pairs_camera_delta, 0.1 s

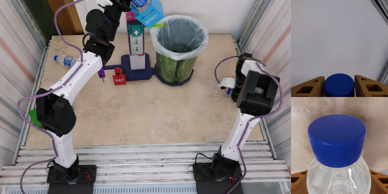R 476 -8 1078, 29 53 80, 42 -82 39, 55. L -81 -380 719, 27 -96 3, 71 17 -68, 29. Camera 967, -1 -49 -87

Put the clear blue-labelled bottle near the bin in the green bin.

R: position x=+0 y=+0 z=+0 rotation rx=-0.1 ry=+0.0 rz=+0.0 grip=-6 | L: position x=+10 y=+2 z=+19 rotation rx=+0.3 ry=+0.1 rz=-0.2 grip=-7
